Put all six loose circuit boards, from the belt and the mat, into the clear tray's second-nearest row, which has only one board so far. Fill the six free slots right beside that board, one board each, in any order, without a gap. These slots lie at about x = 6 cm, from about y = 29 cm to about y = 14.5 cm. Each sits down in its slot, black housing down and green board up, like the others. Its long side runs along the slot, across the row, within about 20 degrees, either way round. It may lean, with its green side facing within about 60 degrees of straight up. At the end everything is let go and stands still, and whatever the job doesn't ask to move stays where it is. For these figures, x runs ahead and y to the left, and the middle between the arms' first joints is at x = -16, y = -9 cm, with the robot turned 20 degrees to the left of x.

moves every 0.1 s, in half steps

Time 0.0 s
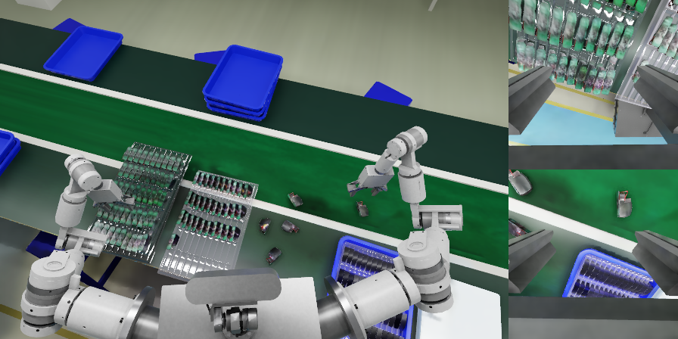C561 R608780378501600502600499503074e642745339 L367783365500600498600500505076e342751325

L515508505501500496500e504504499
R496498497 L555528511502502488500e517516493
R496498499 L606550519502504478500e535530485
L646564522501506470500e550540480
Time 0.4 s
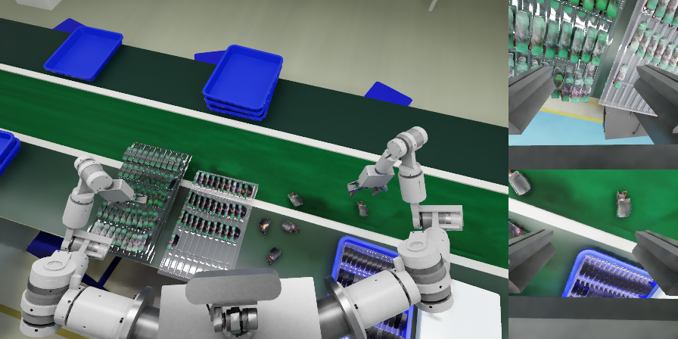C561 R608780378501600502600499503074e642745339 L379788368509600499600491504075e346754324

L669568519502504466500e557544473
R496500497 L672564514503502466500e558544467
L659552508503502468500e554540466
L627538502502500474500e545530471
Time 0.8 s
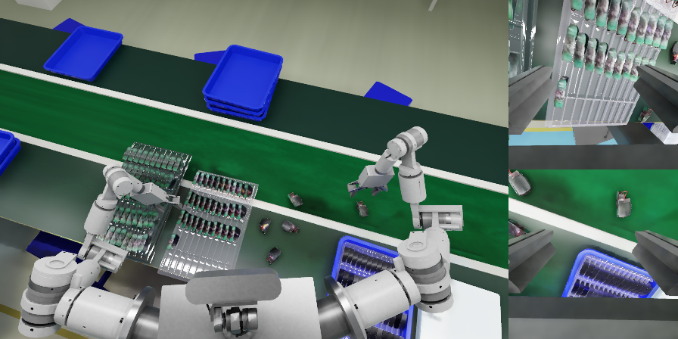C561 R608780378501600502600499503074e642745339 L417802372535594501594465502075e358763318

L579522499501500484500e528518480
L529508497501500494500e510508491
L505502497
hold
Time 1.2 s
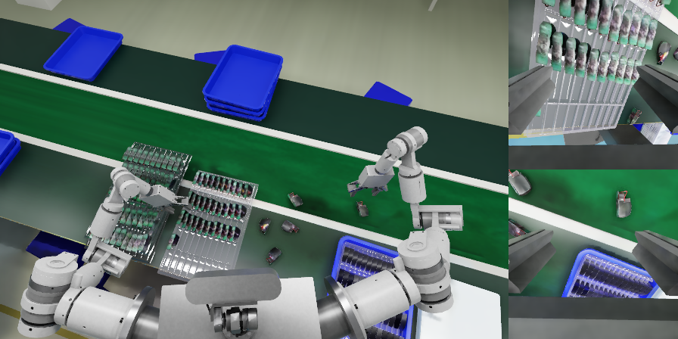C561 R608780378501600502600499503074e642745339 L424803372540592501592460502075e361765316

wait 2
R500500500500500500491 L498500500500502500464
R500500500500500500491 L498500500500502500464
R500500500500500500493 L500500500500500500473
L500502500500500500493
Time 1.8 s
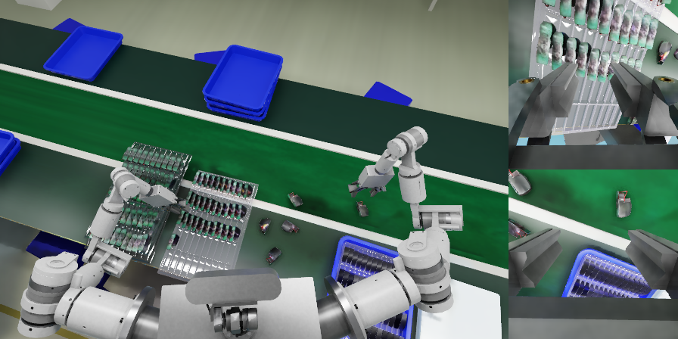C561 R608780378501600502600499503064e642745339 L424804372539592501592461501035e361765316

L500500500500500500506
hold
hold
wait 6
R499506506e501502496
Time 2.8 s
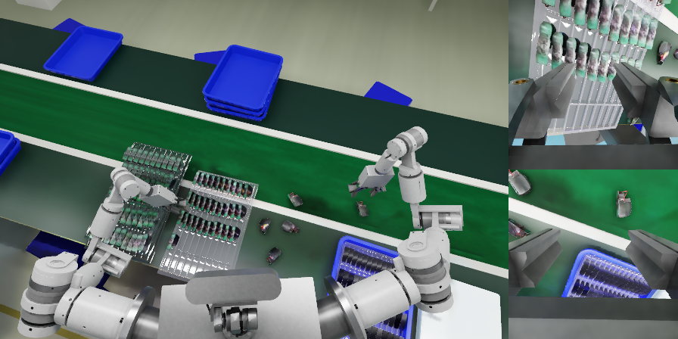C561 R608780378501600502600499503064e642745339 L424804372540592501592460501038e361765316

R495528517499498506500e500512488
R497556534498496510500e501524472
R505584543498496510500e502532462
R519608546501496508500e502536450
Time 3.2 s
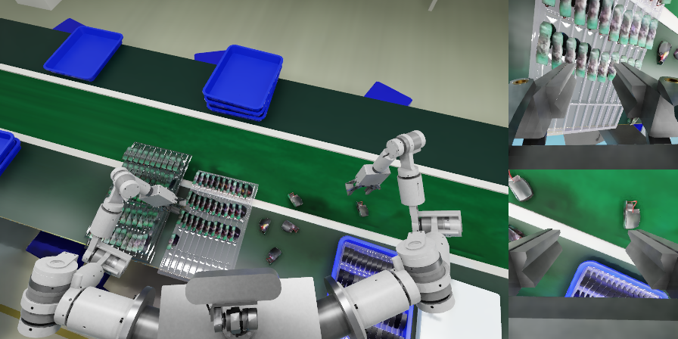C561 R608793386495600502600505507064e642750333 L424804372540592501592460501038e361765316

R538630541501496506500e503540442
R558646530500494500500e504538438
R575652512499494496500e504534438
R586646494499494492500e504530440
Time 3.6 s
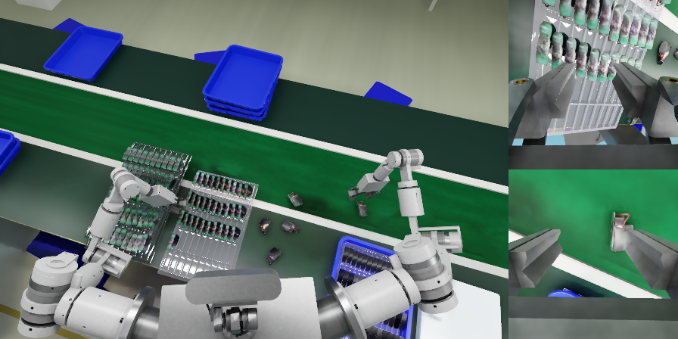C561 R621823391495600502599504513064e643757321 L424804372540592501592460501038e361765316

R584630479498492489500e503524446
R569600475497492491500e500518460
R544560481499496496500e500510476
R517522493e502504490
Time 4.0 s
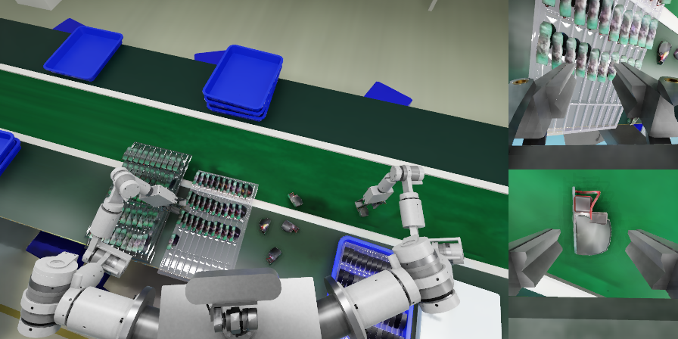C561 R633841387500600500599500517064e643761313 L424804372540592501592460501038e361765316

R504504499
hold
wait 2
R498506498500502498500
R497512495500504500500
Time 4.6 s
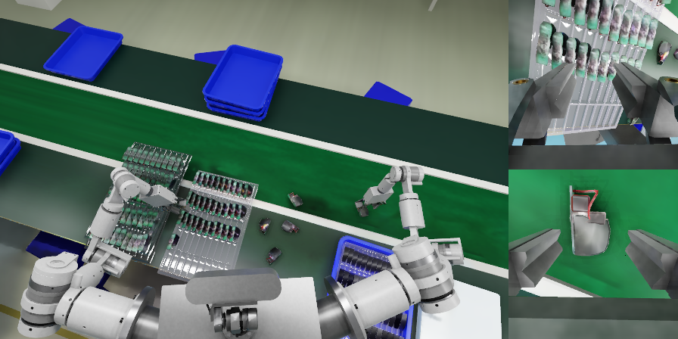C561 R633841387501600501599499516064e643761313 L424804372540592501592460501038e361765316

R497514495
R497514493498504500500
R499520492
R501524492
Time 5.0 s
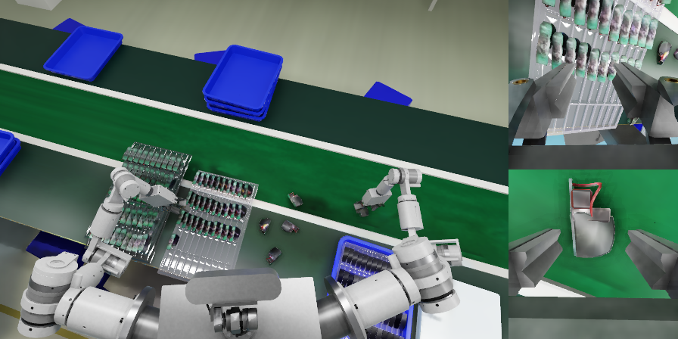C561 R633845386500600500599500514064e642762312 L424804372540592501592460501038e361765316

R501514496
R501514496
R501518496
R501514496
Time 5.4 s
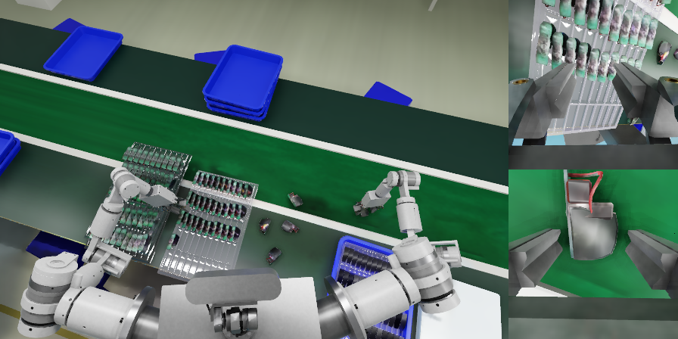C561 R633848385500600500599500514064e641763311 L424804372540592501592460501038e361765316

R500508498500500500495
R500508498500500500495
R500506498500500500495
R500502500500500500489
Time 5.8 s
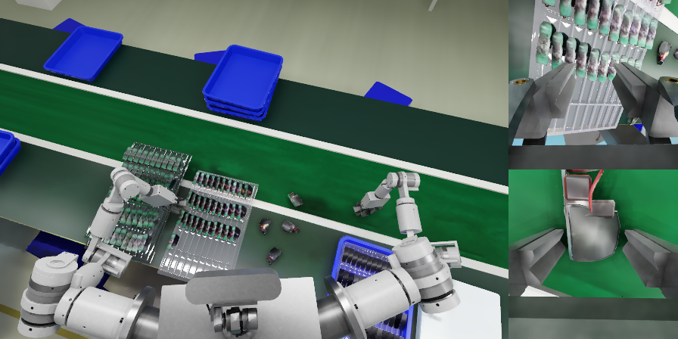C561 R633849385500600500599500514057e641763310 L424804372540592501592460501038e361765316

R500500500500500500489
R502500500500500500489
R502488500500500500489
R500476500500500500495
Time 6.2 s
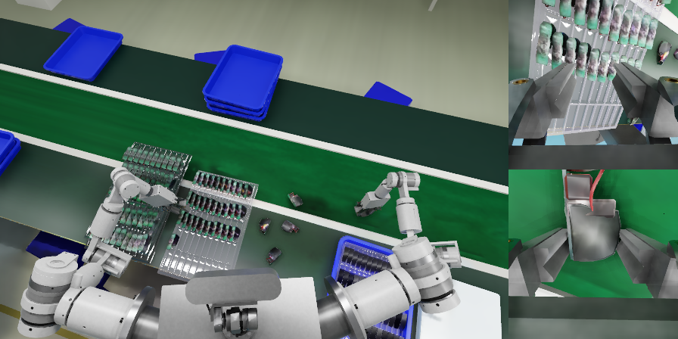C561 R633848385500600500599500514046e641763310 L424804372540592501592460501038e361765316

R500472500500500500489
R500472500500500500495
R500472500500500500495
R500472502500500500495
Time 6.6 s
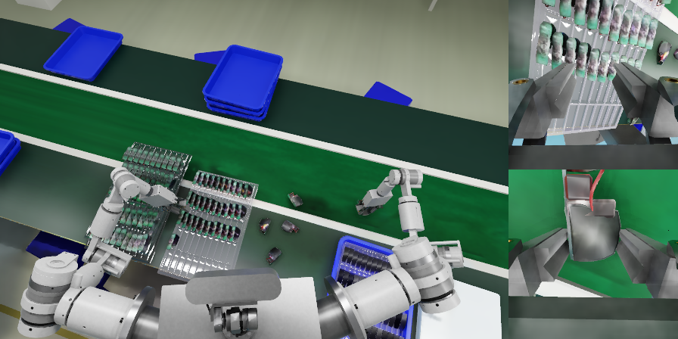C561 R633843384501600499599500514046e642762311 L424804372540592501592460501038e361765316

R500484502500548500505
R502496500500596500500
R500502498500560500500
R498500500500512500500
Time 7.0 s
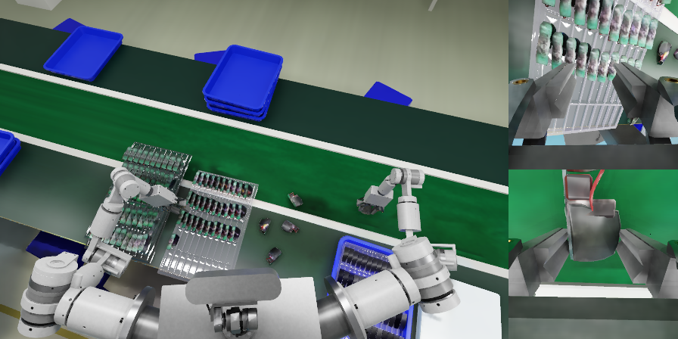C561 R633841385500600500596500472046e639764311 L424804372540592501592460501038e361765316

hold
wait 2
L514504500500500498500e505502497
L557512501500500488500e520510489
L609522500502498478500e539522474
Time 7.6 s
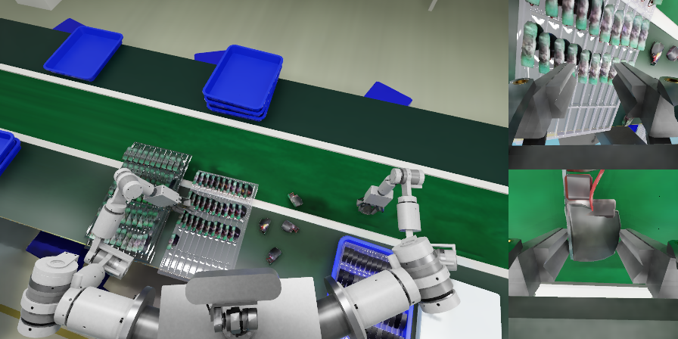C561 R633841385500600500596500472046e638764311 L432805372545589502589455502038e364766314

L651526496501496470500e555528462
L674522490502494466500e564530454
L680514487502492464500e569528448
L673506484502492464500e568524446
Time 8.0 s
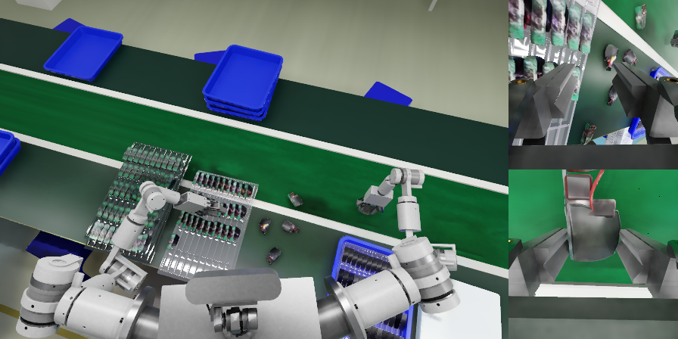C561 R633841385500600500596500472046e638764311 L463809371563577505577437504038e375771307

L651498484501492468500e561518451
L616494484500494476500e549512461
L568494491500496486500e530506477
L525498496499498494500e510502489
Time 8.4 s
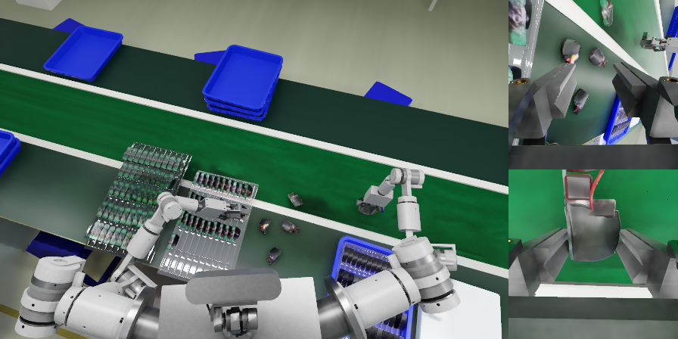C561 R633841385500600500596500472046e638764311 L488808368576565508564424507038e386774299

L504500499
hold
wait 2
R487500506502498500500e498502500
R446500522507494505500e491504505
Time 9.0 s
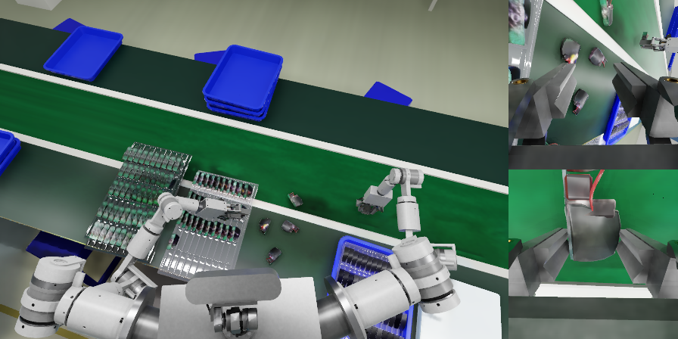C561 R633841385501600500596499473046e638764311 L488808368576564508564424507038e386774299

R390498541512490512500e484504512
R336492550515484521500e476506520
R290484547518480527500e469506527
R256474531517478533500e467504529
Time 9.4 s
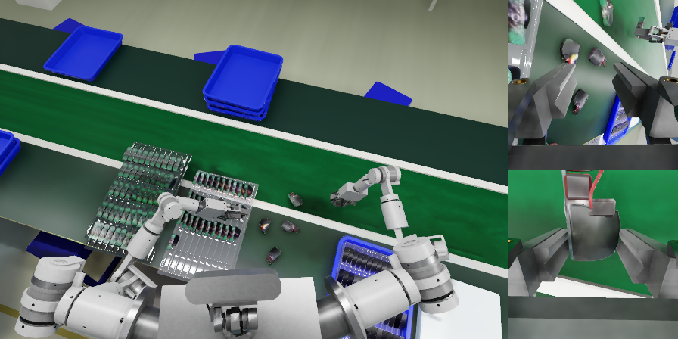C561 R594839395483598511597519486046e633765315 L488808368576564508564424507038e386774299

R232462505512476536500e464502535
R227452474508476538500e461500538
R236446441502476539500e464498537
R257444412496476538500e466496537
